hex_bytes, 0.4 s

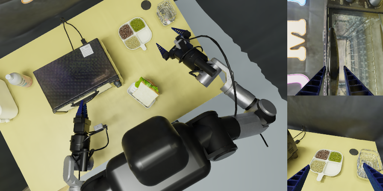R 104 1123 368, -68 29 67, 70 -4 72, 103. L -286 1154 51, 8 18 98, 10 98 -19, 37. Camera 1347, 0 100 8, 100 0 0

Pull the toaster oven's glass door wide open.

8008008008008008000008238047CA8627F6821E58
